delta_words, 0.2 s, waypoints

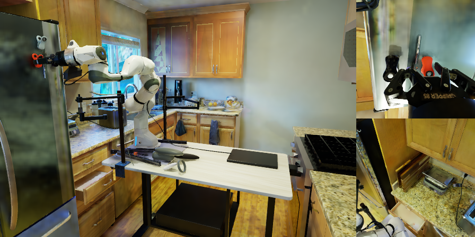R -700 -44 1211, -98 11 16, -15 12 -98, 65. Camera 578, 0 20 98, 100 0 0

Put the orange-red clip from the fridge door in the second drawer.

R left 7 down 3 near 7 ccw 2 tipright 1 open 1
